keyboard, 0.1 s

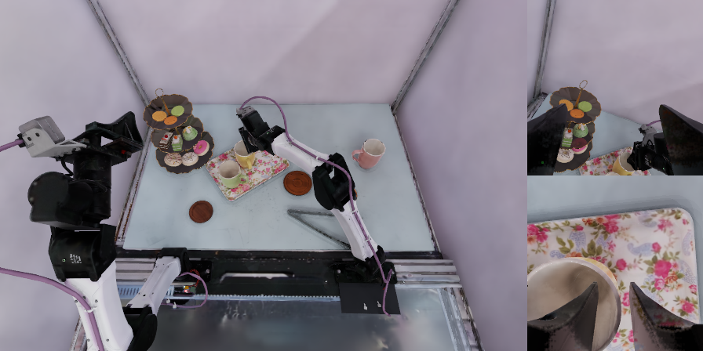R -68 857 647, -34 70 63, 88 0 47, 26. L -318 405 362, -17 -23 96, 93 -36 7, 83. Camera 951, -2 86 51, 100 2 0

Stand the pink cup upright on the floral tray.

R> r10
